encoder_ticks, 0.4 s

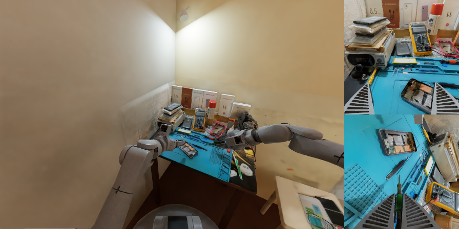R joints -56 -71 -29 -102 -10 8 37, 454 -241 66, 56 45 -69, 70 19 69, 12. L joints 71 1 18 -123 2 61 -5, 473 16 86, 80 -32 -50, -37 -93 0, 119. Base. Camera -120 25 599, 86 0 -50, 0 -100 0
1410,1235,1720,887,1937,2141,2469,12,2861,2064,2254,653,2069,2741,1990,119,0,0,2048

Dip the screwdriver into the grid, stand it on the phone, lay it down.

1380,1206,1757,812,1787,2160,2479,0,2861,2064,2254,653,2069,2741,1990,119,0,0,2048
